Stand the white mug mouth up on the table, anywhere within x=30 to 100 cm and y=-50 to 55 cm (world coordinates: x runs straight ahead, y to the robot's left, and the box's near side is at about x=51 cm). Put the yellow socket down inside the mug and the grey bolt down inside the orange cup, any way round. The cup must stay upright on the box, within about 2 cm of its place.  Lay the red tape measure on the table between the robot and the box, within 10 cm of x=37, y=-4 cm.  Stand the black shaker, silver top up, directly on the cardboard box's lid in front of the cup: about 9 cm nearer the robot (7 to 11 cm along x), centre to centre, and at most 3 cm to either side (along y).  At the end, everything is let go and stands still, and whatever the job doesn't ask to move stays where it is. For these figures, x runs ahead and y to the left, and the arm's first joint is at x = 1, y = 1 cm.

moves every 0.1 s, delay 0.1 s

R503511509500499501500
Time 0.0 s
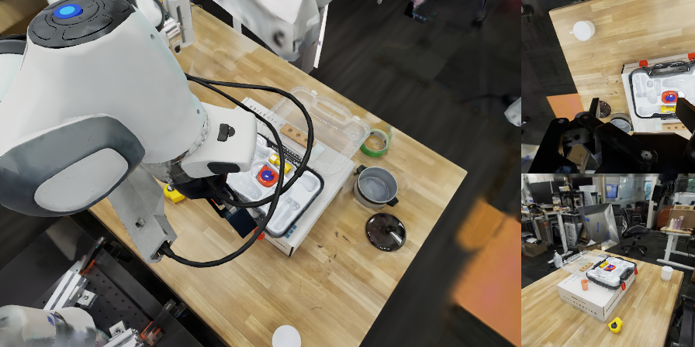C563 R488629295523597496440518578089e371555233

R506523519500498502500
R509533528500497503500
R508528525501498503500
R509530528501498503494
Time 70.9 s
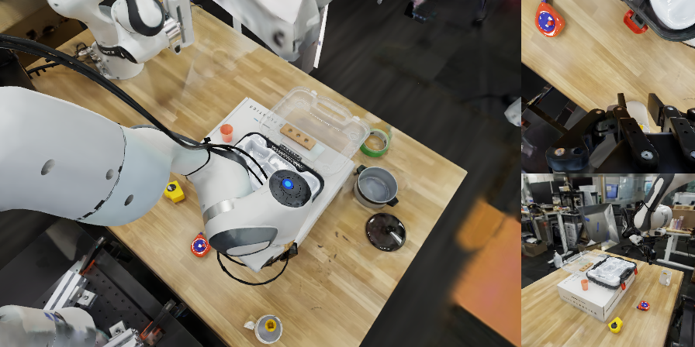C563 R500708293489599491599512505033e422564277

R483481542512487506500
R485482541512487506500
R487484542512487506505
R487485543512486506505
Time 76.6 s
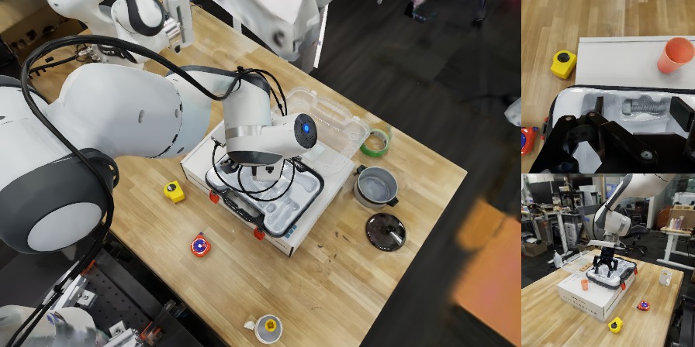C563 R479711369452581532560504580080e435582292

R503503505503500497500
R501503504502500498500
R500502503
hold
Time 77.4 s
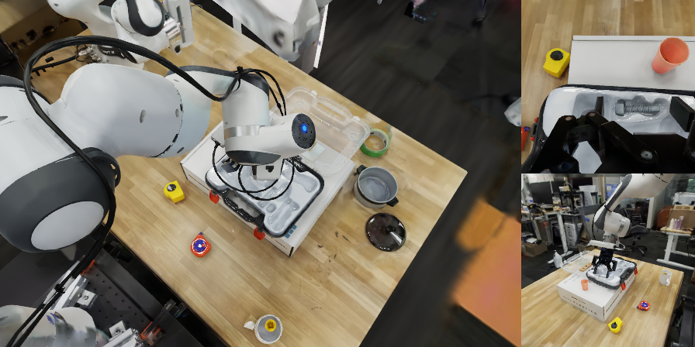C563 R480712370454582534560500580080e436582293

R499500498
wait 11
R500498500500500500462
R500498500500500500462
R500498499500500500464
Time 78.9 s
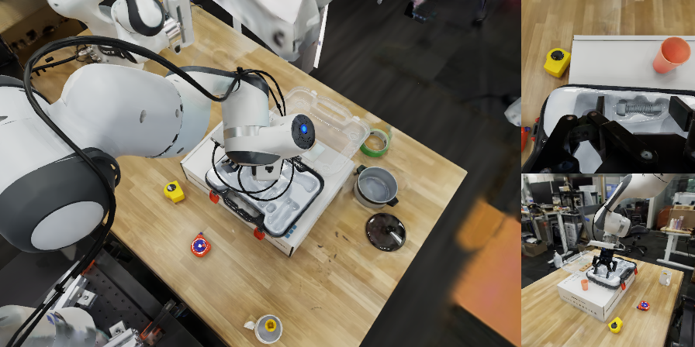C563 R480712370454582534560500580073e436582293

R499499499500500500474
R499501499500500500484
R499501499500500500490
R500501499500500500490
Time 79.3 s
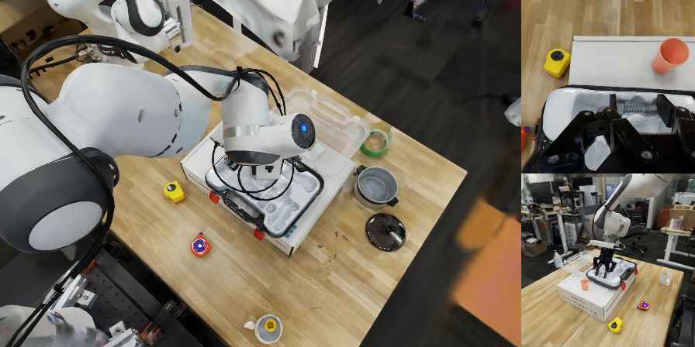C563 R480712370454582534560500580052e435582292

R500501499500500500490
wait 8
R499491499
R498482498
R498483498
R498485499
R498490500
R498493500
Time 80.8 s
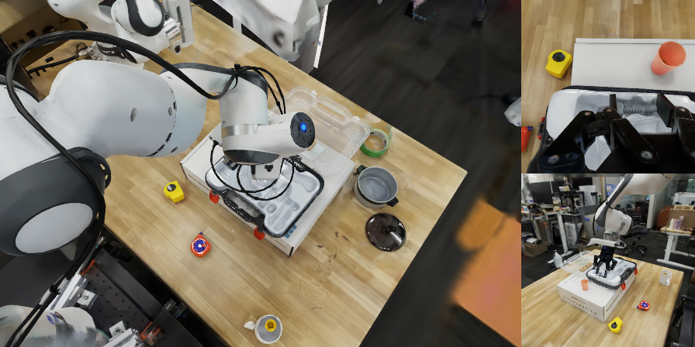C563 R480709370455582535560499580052e434580291

R498496501
R498497501
R499498500
hold
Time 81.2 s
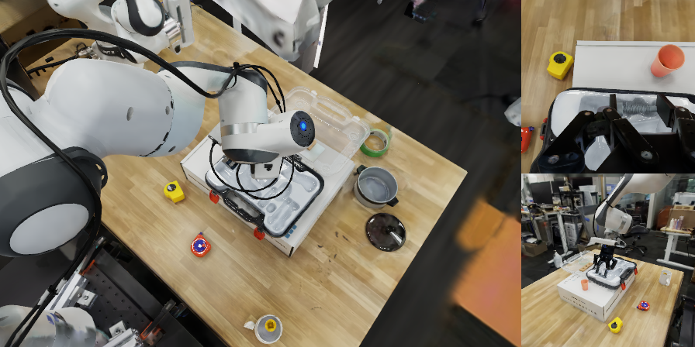C563 R479708370454582535560499580052e434579291

hold
hold
hold
R502501501
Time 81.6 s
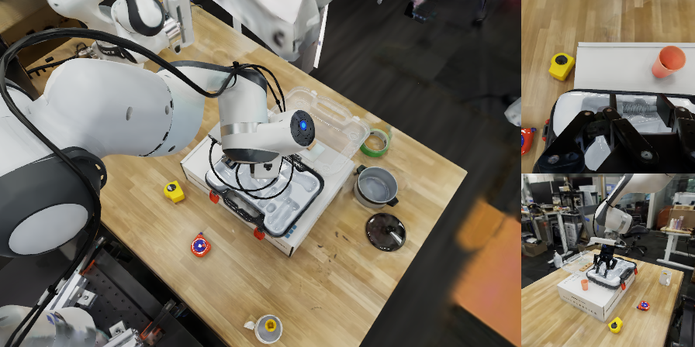C563 R479707369454582535560500580052e433579291

R502501501
R502500502
R501501502
R501501501
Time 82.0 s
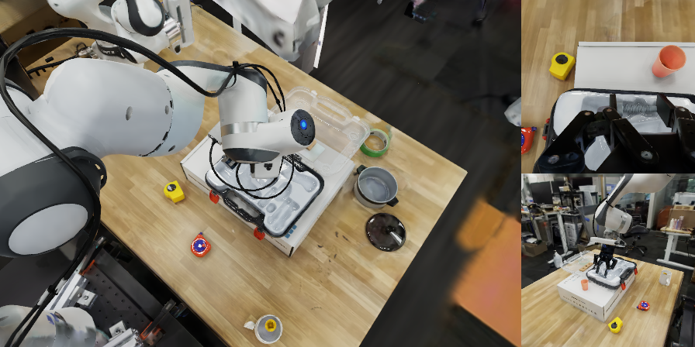C563 R479707369454582534560500580052e433579291

hold
R501502501
R500502501
R500502501
R500502501
R501502500
R501502500
R501502500
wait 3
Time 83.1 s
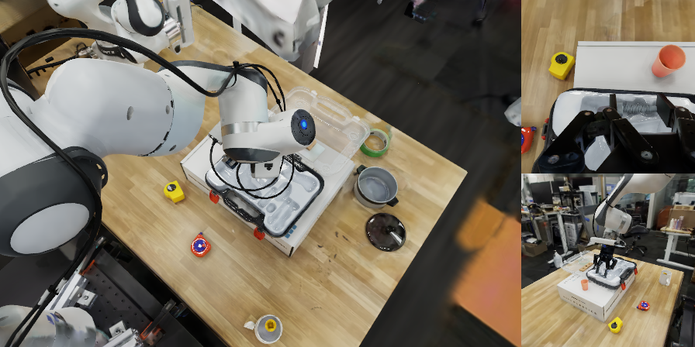C563 R479708370454582534560500580052e434579291

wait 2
R498492501499502499490
R496484502498504499490
R489484504494510497490
R482485505491515494490
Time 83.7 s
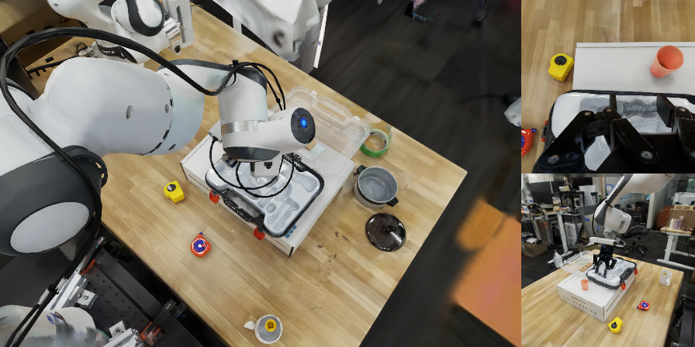C563 R479707371454582534562502579052e433579291

R476489504488519492490
R470493501486521491490
R469495498485522491490
R470495496486523490490
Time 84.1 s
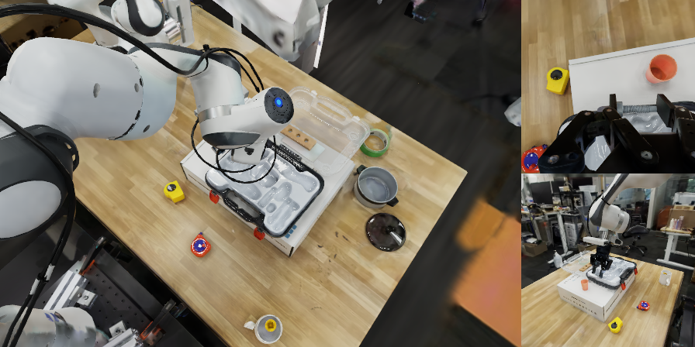C563 R474705375464588531574507567052e426575293

R472495495486523490490
R473496494486523490490
R474497494487523491490
R475499495487523491490
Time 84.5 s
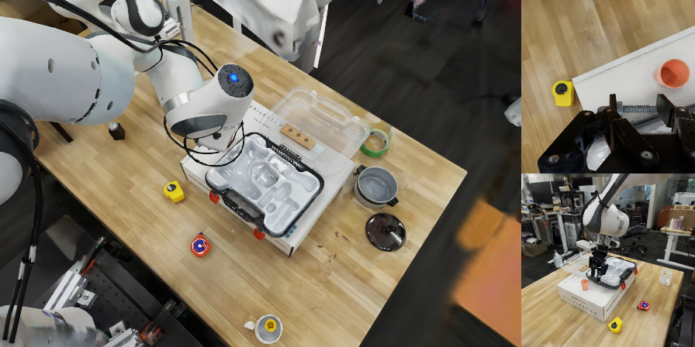C563 R466705377478595523588509547052e416571295

R476503495487523491490
R478507496488523491490
R481515496489521491490
R485523496490520491490
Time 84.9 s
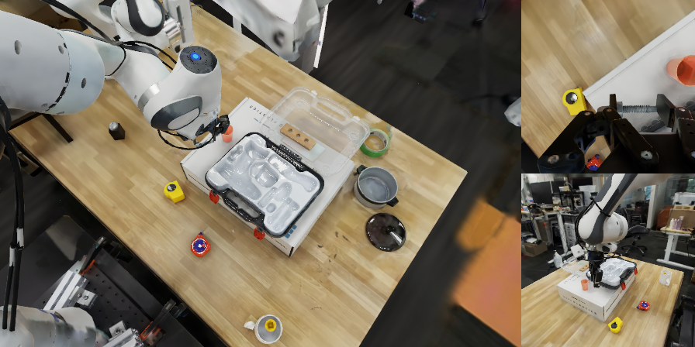C563 R459707378489599512597508525052e409570298

R492520495494514493490
R498524495496510495490
R503523495498507496490
R505522496498505497490
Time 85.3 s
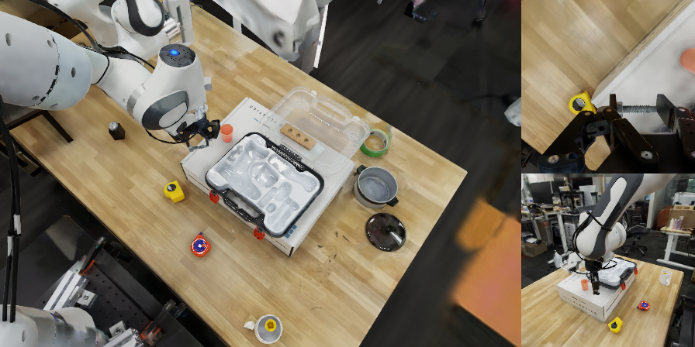C563 R454713378496600504599504511052e404572302

R505519498499504497490
R504516501500503497490
R503514503500503497490
R503512503500502497490
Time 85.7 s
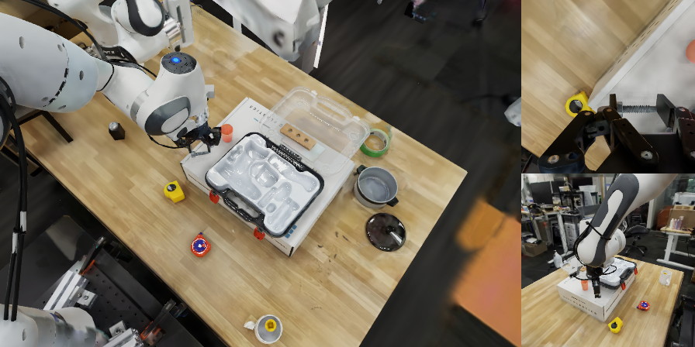C563 R455718377497600501600503506052e404575305

R503511503500502497490
R503511503500502497490
R503510502501502497490
R503508502
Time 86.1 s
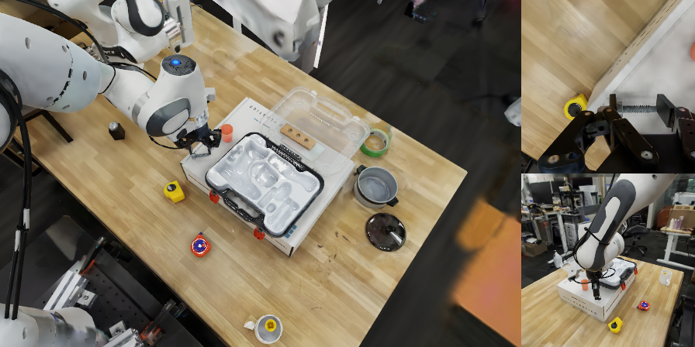C563 R455721377498600500600502504052e404577307

R502505502
R502502502
R502501502
R502500502
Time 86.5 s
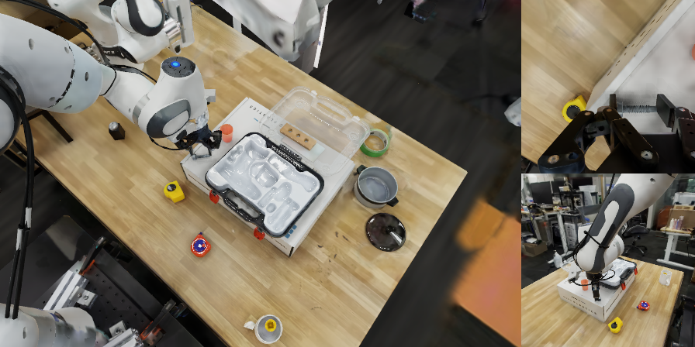C563 R455723377499600500600501503052e404578308

R502501501
hold
hold
R498501498
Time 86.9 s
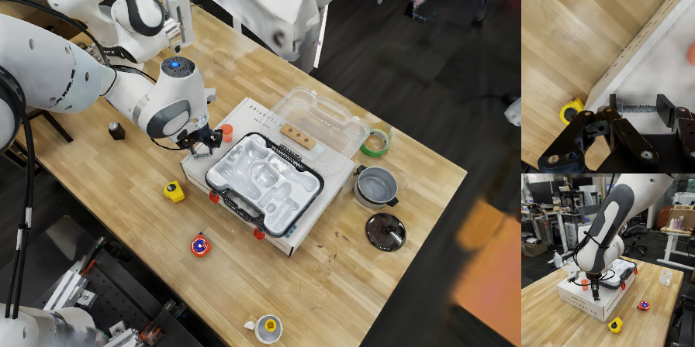C563 R456723378500600501600500503052e404578308

R498500498
R497500498
R497500498
R498499498
